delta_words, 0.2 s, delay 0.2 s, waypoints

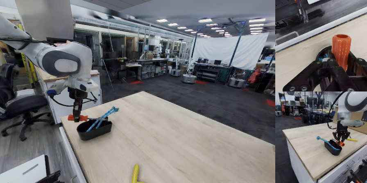R -284 338 443, -17 98 -7, -35 0 94, 27. Camera 463, 2 38 93, 100 -5 0

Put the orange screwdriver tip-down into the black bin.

R right 1 down 25 away 2 tipnear 2 cw 2 tipleft 6 close 27
